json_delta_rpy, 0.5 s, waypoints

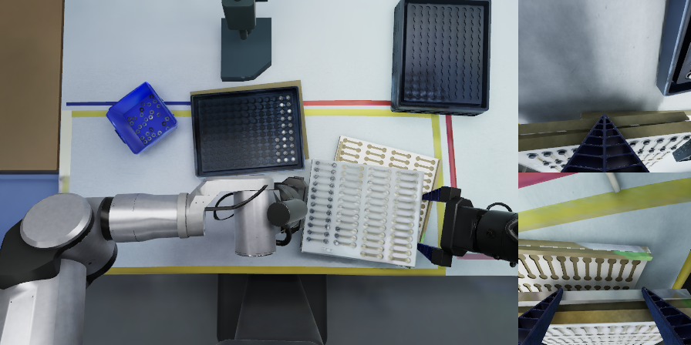R 217 -356 48, 4 32 -95, -99 16 1, 103. L 259 -88 45, 2 -36 -93, 99 -14 7, 0. Camera 300 5 765, 4 3 -100, 0 -100 -3

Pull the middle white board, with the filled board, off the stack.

{"right": {"position": {"x": -13.4, "y": 70.9, "z": 4.5}, "rotation": {"roll": 2.4, "pitch": -0.6, "yaw": 1.2}}, "left": {"position": {"x": -39.0, "y": 35.3, "z": 13.0}, "rotation": {"roll": -3.1, "pitch": 0.6, "yaw": -1.1}}}
